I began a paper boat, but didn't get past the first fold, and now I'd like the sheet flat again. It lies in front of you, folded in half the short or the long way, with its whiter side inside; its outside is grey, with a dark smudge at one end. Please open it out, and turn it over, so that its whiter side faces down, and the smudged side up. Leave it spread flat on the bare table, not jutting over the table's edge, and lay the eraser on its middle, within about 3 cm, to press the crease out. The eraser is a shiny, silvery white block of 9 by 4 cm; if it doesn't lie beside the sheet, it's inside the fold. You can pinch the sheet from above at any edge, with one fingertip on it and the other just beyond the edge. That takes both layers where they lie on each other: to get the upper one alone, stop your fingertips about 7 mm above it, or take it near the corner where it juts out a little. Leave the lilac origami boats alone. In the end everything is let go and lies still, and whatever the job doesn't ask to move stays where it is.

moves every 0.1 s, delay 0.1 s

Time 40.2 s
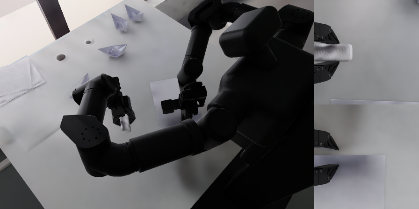C558 R533755382500600500478500598033e558659455 L464741375498600505598501522039e464640301

R504470501 L518500514
R503468501 L521501514
R506472512 L520501512
R512475521 L521501512
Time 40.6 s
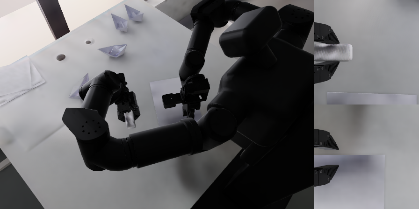C558 R535745383500600500478500598034e561657458 L470740380498600506597501522039e463639305

R514475525 L521501513
R514476525500499500500 L521502513
R514478526 L522502514
R514479526500499500500e523471519 L522502513
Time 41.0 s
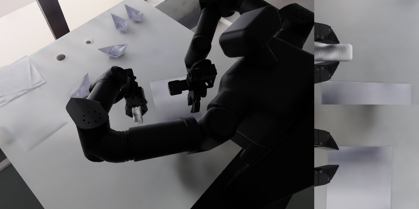C558 R540736393500600500477500597035e569650467 L478740386497600506597501522039e462639311

R515482527500497500500e525471518 L521501513
R517484532501496500500 L521501513
R518486531500497500500 L521501513
R517488530500497500500 L522501513
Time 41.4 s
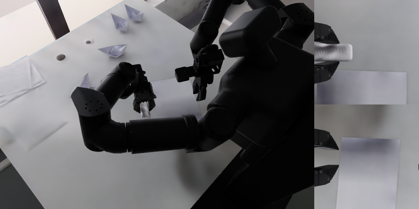C558 R547729404500600500472500596035e580641474 L486740392498600505597501522039e462639318

R517490531500497500500 L522501514
R516490531500497500500 L521501515
R515492531500497500500 L521501514e502496522
R515494532501497501500 L521501514e503496522
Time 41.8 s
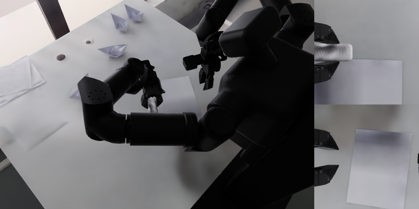C558 R554725416501600499467501595035e595638480 L495741398498600505597501522039e462639326

R516495532501497501500 L520501513
R516496531500497501500 L519502514
R516497532500497501500 L520504514
R516498532500497500500 L520504514
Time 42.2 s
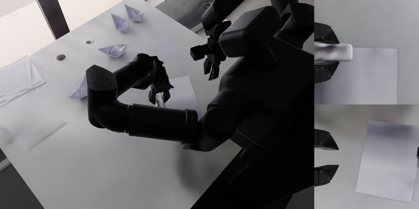C558 R561724429500600500462500593035e609637482 L503741404498600505598501522039e463639335

R516499532500497500500 L520506514
R516500532500498500500 L519508514
R517500531500498500500 L519509513
R516500531500498500500 L518513512
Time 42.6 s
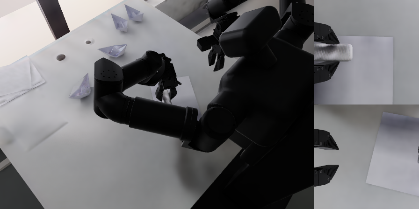C558 R568724443500600500457500590035e624639482 L511744410498600506598501522039e466641344

R515500528500498501500 L515515510
R513501523500498501500 L511514507
R511500519500498500500 L508511506
R506499511 L504506503
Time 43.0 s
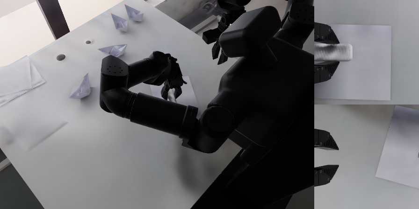C558 R574724454500600499454501589035e635640480 L517749414498600506598501522039e468645350

R502499503 L503508502
L503511503
L505512502
L504510502
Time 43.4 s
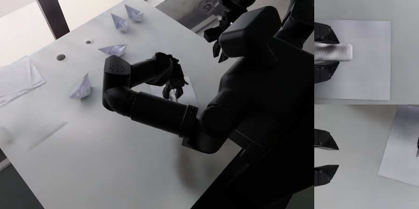C558 R575724455500600500453500589035e638639479 L519752416498600506598501522039e469647353

L503508501
Re502493499 L502507501
Re502492499 L502506501
R499499502 L502506501
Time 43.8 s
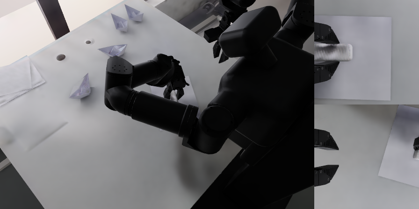C558 R575724455500600499454501589035e638638479 L520755416498600505598501522039e470649354

L502506501
L502505501
L501503500
hold
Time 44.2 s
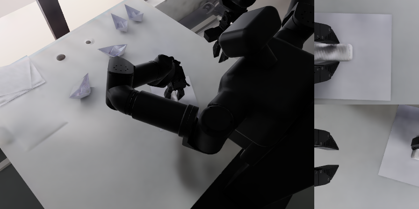C558 R575724455500600500454500589035e638638479 L521756417498600505598501522039e471650355

hold
hold
hold
L500500499500500500534
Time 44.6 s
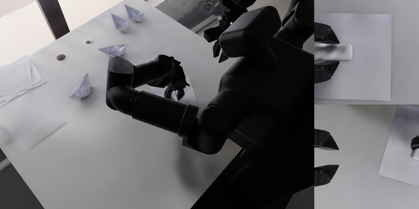C558 R575724455500600500454500589035e638637479 L521756417498600505598501522039e471650355

L500500499500501500534
L499498500500500500530
L499495500500500500514
L500473500
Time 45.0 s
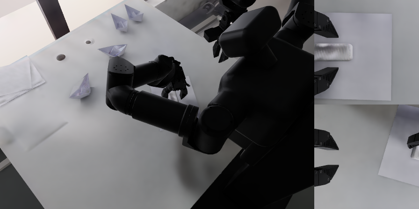C558 R575724455500600500454500589035e638637479 L521756417498600505598501522070e470649355

L500452500
L501444497
L502446489
L505450479
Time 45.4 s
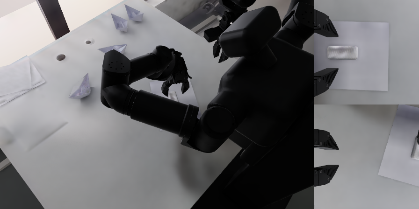C558 R575724455500600500454500589035e638637479 L521739414498600505597501523071e468641351

L506451475
L504471485
L501490498
hold
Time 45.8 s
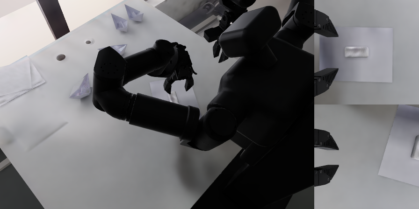C558 R575724455500600500454500589035e638637479 L523725407498600505598500522071e466633343

hold
hold
hold
hold
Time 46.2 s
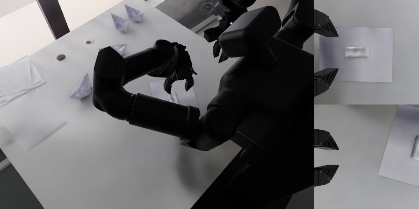C558 R575724455500600500454500589035e638637479 L523725407498600505598500522071e466632343

hold
hold
hold
hold
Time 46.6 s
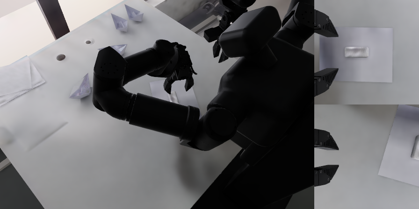C558 R575724455500600500454500589035e638637479 L523725407498600505598501522071e466632343

hold
hold
hold
hold
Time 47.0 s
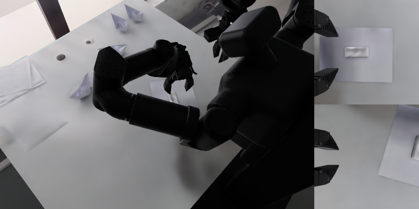C558 R575724455500600500454500589035e638637479 L523725407498600505598501522071e466632343

done
